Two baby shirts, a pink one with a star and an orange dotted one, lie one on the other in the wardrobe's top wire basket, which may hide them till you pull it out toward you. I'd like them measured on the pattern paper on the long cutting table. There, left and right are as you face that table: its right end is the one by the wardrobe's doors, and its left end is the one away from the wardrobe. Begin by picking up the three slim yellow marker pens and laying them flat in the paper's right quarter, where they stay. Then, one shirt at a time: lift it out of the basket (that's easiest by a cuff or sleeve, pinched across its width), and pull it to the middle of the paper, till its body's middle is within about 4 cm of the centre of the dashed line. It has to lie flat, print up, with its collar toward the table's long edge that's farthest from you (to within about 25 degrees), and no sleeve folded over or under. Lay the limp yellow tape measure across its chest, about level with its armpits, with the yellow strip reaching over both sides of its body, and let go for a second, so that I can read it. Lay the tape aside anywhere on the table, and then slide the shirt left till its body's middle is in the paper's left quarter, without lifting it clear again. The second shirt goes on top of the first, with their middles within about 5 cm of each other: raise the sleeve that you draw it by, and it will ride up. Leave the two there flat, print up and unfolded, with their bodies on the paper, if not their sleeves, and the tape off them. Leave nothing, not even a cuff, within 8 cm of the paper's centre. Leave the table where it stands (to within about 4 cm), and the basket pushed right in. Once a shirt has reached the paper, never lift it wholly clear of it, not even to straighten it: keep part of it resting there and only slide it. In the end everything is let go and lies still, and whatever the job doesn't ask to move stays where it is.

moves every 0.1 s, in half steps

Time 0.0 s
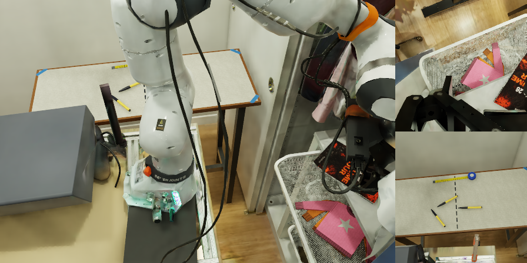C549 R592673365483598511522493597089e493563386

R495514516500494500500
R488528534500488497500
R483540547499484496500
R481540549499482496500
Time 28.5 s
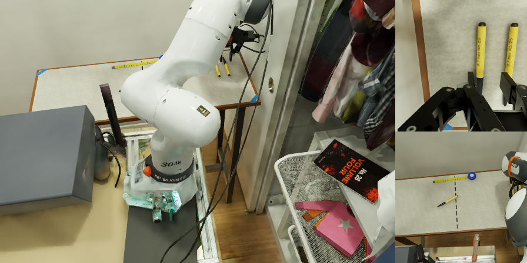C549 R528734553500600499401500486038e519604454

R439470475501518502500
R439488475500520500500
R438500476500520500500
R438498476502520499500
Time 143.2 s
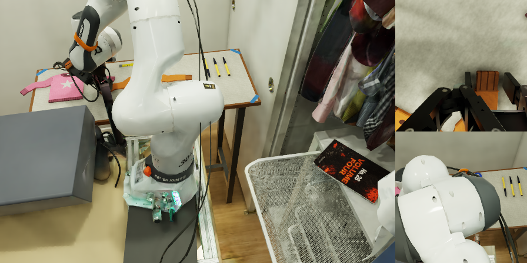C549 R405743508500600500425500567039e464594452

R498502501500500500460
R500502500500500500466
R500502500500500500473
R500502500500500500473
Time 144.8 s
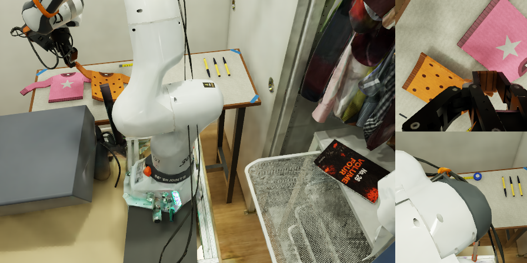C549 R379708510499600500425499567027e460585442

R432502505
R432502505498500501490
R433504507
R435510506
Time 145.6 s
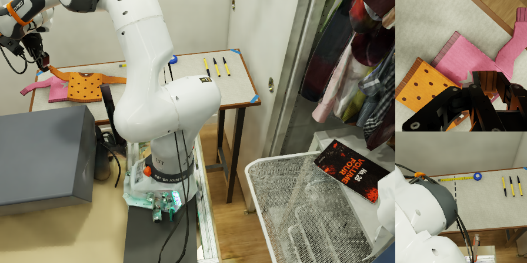C549 R352715510498600499425499566027e444602448

R450544497
R455546496
R455548496
R452548496498500501490
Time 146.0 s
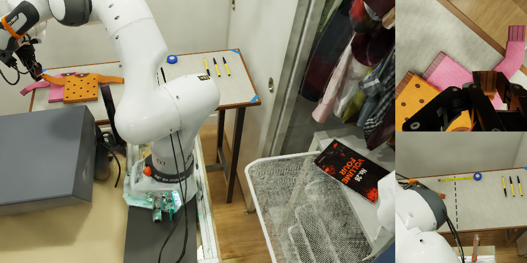C549 R342726508498600499425499566027e437612449

R452548496
R456546498
R472526499
R473520497
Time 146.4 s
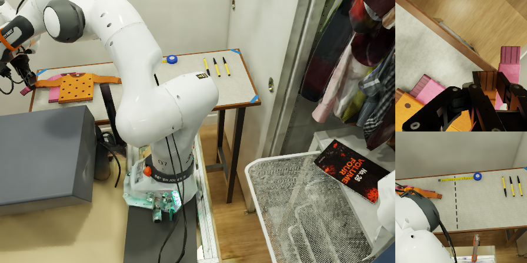C549 R335734507497600499425499566027e431623449

R476516498
R470526497
R478522497
R483510500
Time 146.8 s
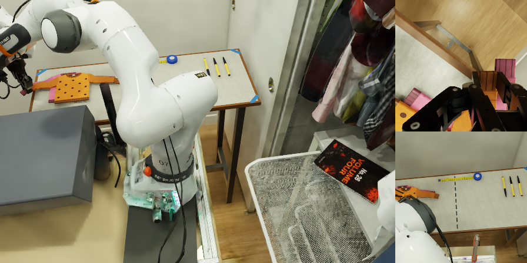C549 R330738506497600499425499566027e428629448

R486504501
R484508499
R486510498
R486508498
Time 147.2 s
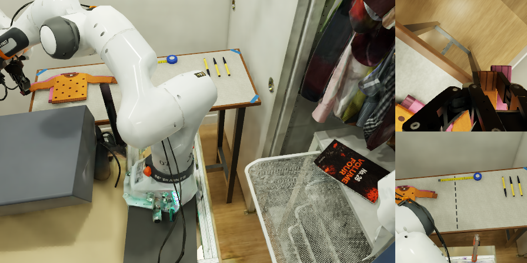C549 R328740506498600499425499567027e426633447

R486504498
R488504497
R494502499500500503523
R498500501500500503523
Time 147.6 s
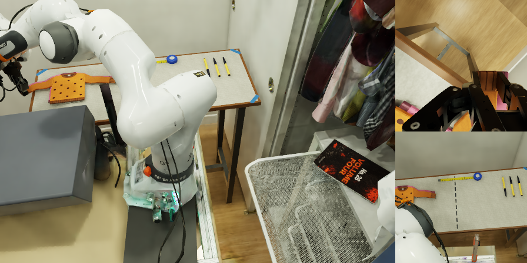C549 R326741506497600499425498567030e425636446

R500498500498500501523
R499498498500500500516
R498498497500500500506
hold
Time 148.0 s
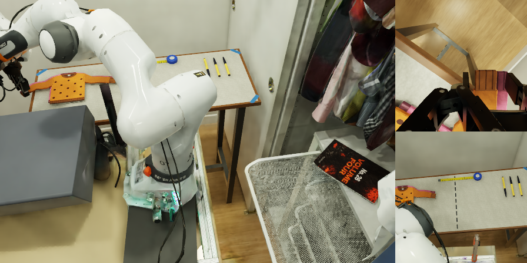C549 R326741506497600499426498567050e425634446

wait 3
R506480495
R513460491
R519440486
R523440483
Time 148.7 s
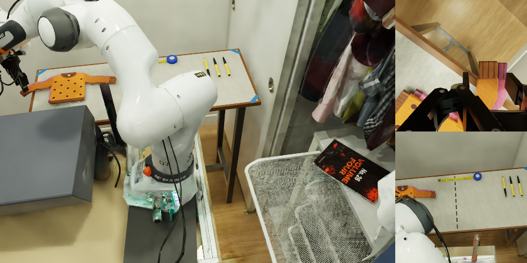C549 R328732504497600500426498567050e428626446

R512470489
R504494495
R497510500
R496504501
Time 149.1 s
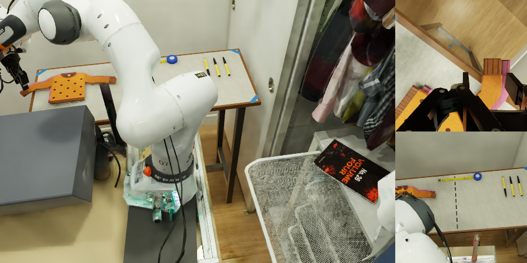C549 R330730503497600499426498567050e429621446

hold
hold
hold
hold
hold
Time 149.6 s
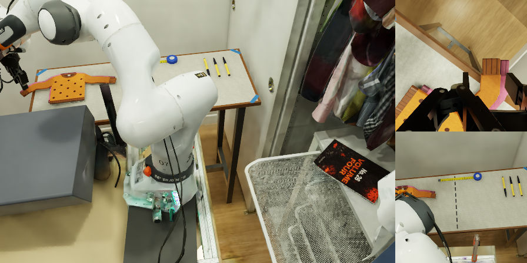C549 R329730503497600499426498567050e429621446

R506498505e502498503
R524494519e512488506
R550486540500496500500e525474514
R578476559502496499500e540456518
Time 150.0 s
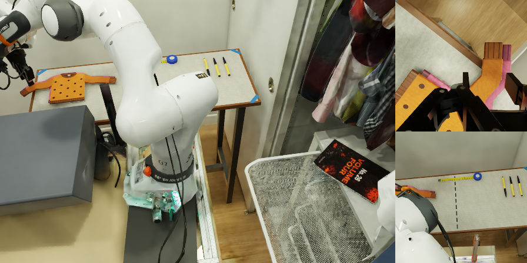C549 R336728510497600500425498566050e433618448

R604470570502496499500e554444520
R630468576500496497500e565434517
R658466580e577428513
R684462578500498497500e585420504
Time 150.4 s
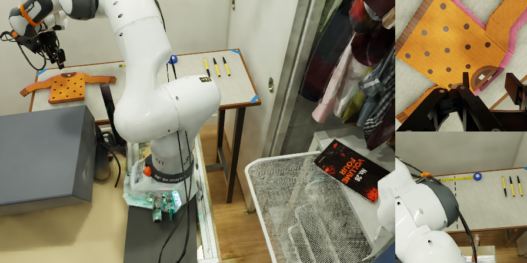C549 R366721527500600501424500564050e447605451

R709462567e592414494
R730462552500500497500e597414480
R747464535500502497500e601414468
R758466509499502496500e597418453
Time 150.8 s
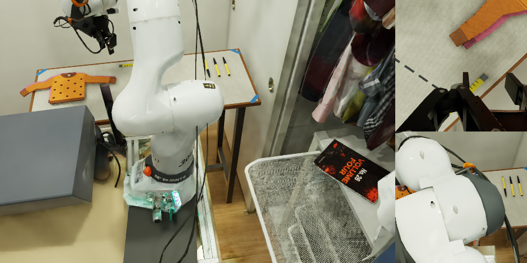C549 R416713539503600501424502565050e467588447

R762468481499504498500e593420437
R760470455499508498500e585424423
R751476427500508500500e574432411
R731482399498510501500e558440403
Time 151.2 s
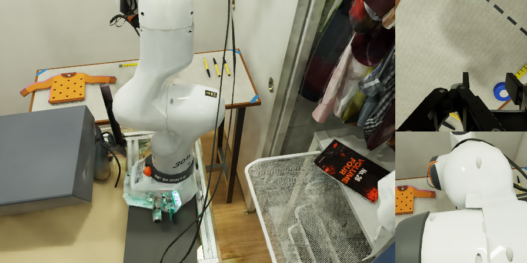C549 R472707528505600499428505570050e484574432

R710486377500510503500e545448395
R684490365500510503500e531456393
R657496355502512503500e516464397
R627502352502512503500e503474399
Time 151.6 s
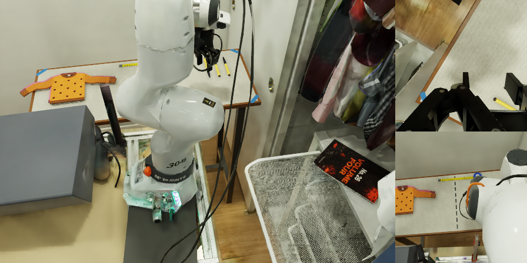C549 R510706500504600497435504576050e490566412

R599504355504510505500e491480407
R572508368504510505500e484486417
R553510384502508503500e481492430
R535512400502506503500e479496441
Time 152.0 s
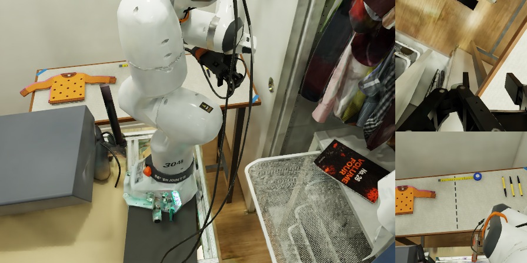C549 R525708473501600498440502580050e488563396

R522508419504506502500e479498451
R513506441504506502500e481500464
R505504466e489500478
R500502490e497500492
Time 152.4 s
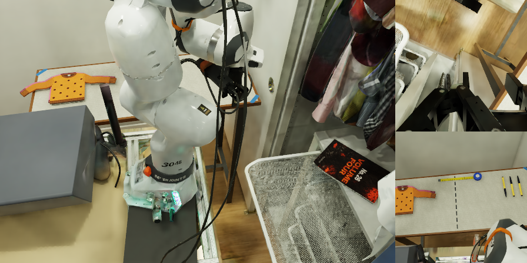C549 R528709463500600500442500582050e485563389

hold
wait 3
R507504492e502500503
R530516473498504501500e511500512
R562530442496510505500e525500524
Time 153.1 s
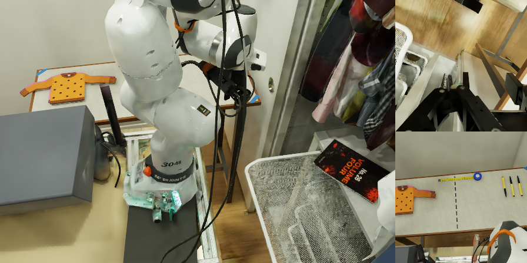C549 R531711459499600499445500583050e487563391

R586546412495514506500e543502538
R596556384494518509500e556504538
R590562356494520509500e569508533
R579566330493522510500e580514521
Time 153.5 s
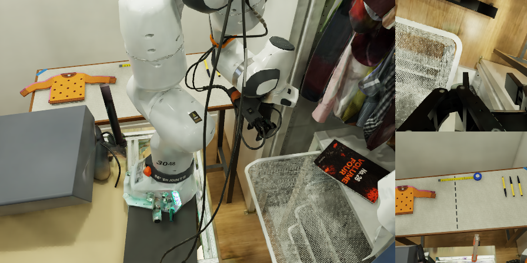C549 R550723432491599495458500591050e498564396

R557566311494522512500e585518507
R529566303494522512500e587522493
R501562306497522512500e582526477
R470558311498522511500e578528460
